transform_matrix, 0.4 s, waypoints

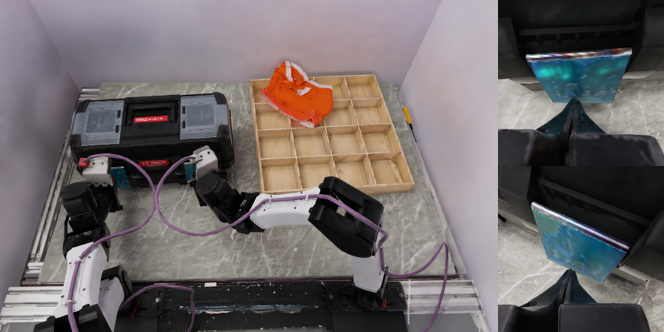R 295 122 92, 79 48 -38, 52 -86 -1, 0. L 278 352 96, 92 2 -40, 2 -100 -1, 0. Camera -180 16 949, 52 -3 -85, -2 -100 2
right matrix: 0.328 0.515 0.792 0.295 0.191 -0.857 0.479 0.122 0.925 -0.005 -0.380 0.092; gripper: 0.000
left matrix: 0.399 0.020 0.917 0.278 0.002 -1.000 0.021 0.352 0.917 -0.007 -0.399 0.096; gripper: 0.000

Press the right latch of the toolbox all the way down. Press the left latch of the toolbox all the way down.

right matrix: 0.332 0.505 0.797 0.297 0.196 -0.863 0.466 0.119 0.923 0.002 -0.385 0.089
left matrix: 0.392 -0.004 0.920 0.278 -0.006 -1.000 -0.002 0.347 0.920 -0.004 -0.392 0.095
